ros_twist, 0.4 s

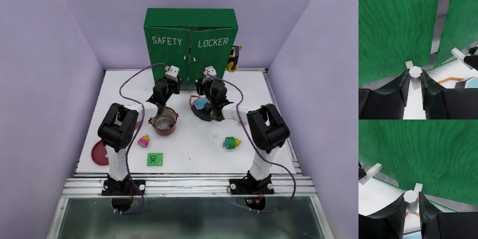R 514 -68 162, 91 39 -9, 40 -92 0, 17. L 522 39 169, 89 -46 -7, -46 -89 0, 17. Camera -107 37 850, 49 0 -87, -1 -100 0

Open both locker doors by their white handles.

right_twist: {linear: {x: -0.100, y: -0.070, z: 0.000}, angular: {x: 0.00, y: -0.01, z: 0.05}}
right_gripper: {position: 0.014}
left_twist: {linear: {x: -0.095, y: 0.076, z: -0.001}, angular: {x: -0.01, y: 0.00, z: -0.08}}
left_gripper: {position: 0.015}
